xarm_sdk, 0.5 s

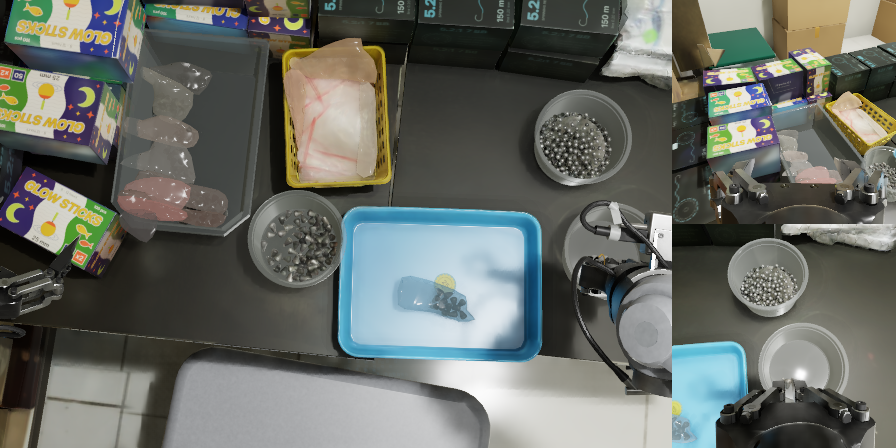R 380 -283 104, 34 2 -94, 5 -100 0, 8. L 292 328 269, 77 -21 -60, -27 -96 -1, 88. Camera 157 -4 1268, 18 3 -98, 17 -98 0
right.set_servo_cartesian([380.4, -282.7, 104.0, 179.9, -19.6, 3.1])
right.set_gripper_position(74)
left.set_servo_cartesian([291.6, 327.8, 268.8, -179.2, -53.2, -16.3])
left.set_gripper_position(850)

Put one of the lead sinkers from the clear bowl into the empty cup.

right.set_servo_cartesian([388.9, -308.4, 103.8, 179.9, -20.1, 0.2])
right.set_gripper_position(0)
